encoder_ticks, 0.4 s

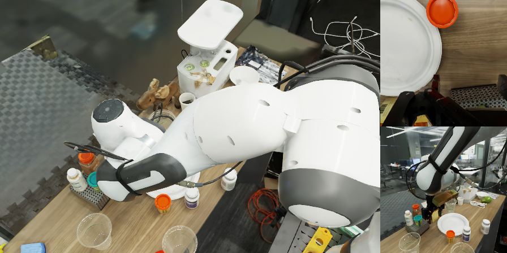R joints 32 35 -20 -107 16 140 4, 621 150 130, 0 0 -100, 3 100 0, 71. Camera 242 396 978, 34 -49 -80, -82 -57 0
2416,2446,1820,828,2234,3637,2089,71

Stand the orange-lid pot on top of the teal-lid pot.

2425,2355,1828,604,2239,3775,2045,70
